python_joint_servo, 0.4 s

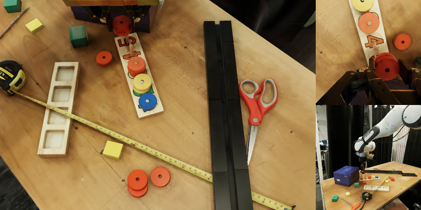R joints 1 33 -3 -92 3 126 -41, 692 -11 96, 0 -1 -100, -62 78 0, 36. Camera 406 -336 568, 35 29 -89, 61 -79 -2
arm.servo_j([0.026, 0.584, -0.052, -1.605, 0.048, 2.191, -0.716])
arm.gripper.move(0.036)

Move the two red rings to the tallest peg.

arm.servo_j([0.034, 0.632, -0.047, -1.549, 0.055, 2.178, -0.713])
arm.gripper.move(0.000)
